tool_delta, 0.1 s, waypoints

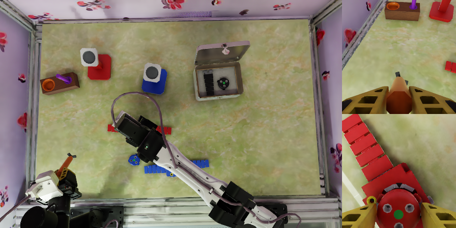R -126 815 18, -32 93 20, 54 0 84, 42. L -342 693 -117, -26 58 77, 95 0 32, 18. Camera 862, 0 100 9, 100 0 0

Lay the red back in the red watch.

R499501503500500500485 L500500500500500500485
